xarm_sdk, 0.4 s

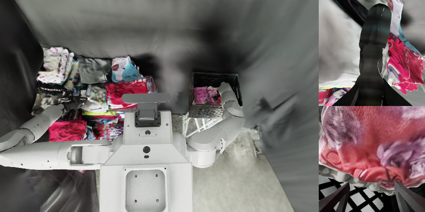R 632 -650 124, 15 -27 -95, 88 48 1, 68. L 514 492 340, 61 -62 -49, 10 -55 83, 27. Camera -185 -30 1525, 47 -2 -88, -4 -100 0
right.set_servo_cartesian([631.9, -649.7, 124.3, 179.5, 18.0, 118.3])
right.set_gripper_position(645)
left.set_servo_cartesian([513.7, 492.3, 339.7, 120.8, -15.8, 35.3])
left.set_gripper_position(253)

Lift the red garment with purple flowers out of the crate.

right.set_servo_cartesian([634.7, -650.4, 122.4, 179.4, 18.0, 118.4])
right.set_gripper_position(661)
left.set_servo_cartesian([513.8, 492.3, 339.8, 120.8, -15.9, 35.4])
left.set_gripper_position(0)
